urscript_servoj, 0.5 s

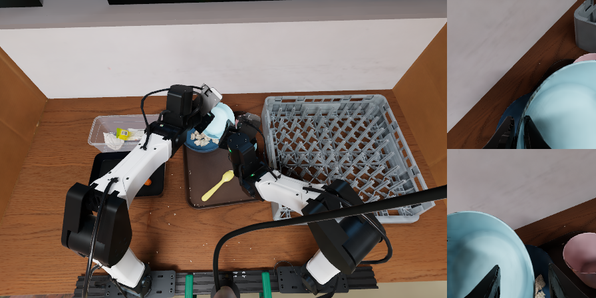R joints 37 99 50 34 29 34, 443 -37 213, 97 10 -22, -2 -89 -46, 33. L joints -21 101 78 -8 6 29, 491 46 246, 77 -39 -50, -60 -70 -39, 7. Camera -13 2 849, 50 -1 -87, -3 -100 -1
servoj([0.6513, 1.7220, 0.8810, 0.5920, 0.5076, 0.5977]) # right
rq_move(163) # right
servoj([-0.3682, 1.7702, 1.3626, -0.1332, 0.1002, 0.4984]) # left
rq_move(237) # left

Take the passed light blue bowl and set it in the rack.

servoj([0.6365, 1.8129, 0.9206, 0.6585, 0.5018, 0.5493]) # right
rq_move(167) # right
servoj([-0.3682, 1.7702, 1.3626, -0.1332, 0.1002, 0.5016]) # left
rq_move(255) # left
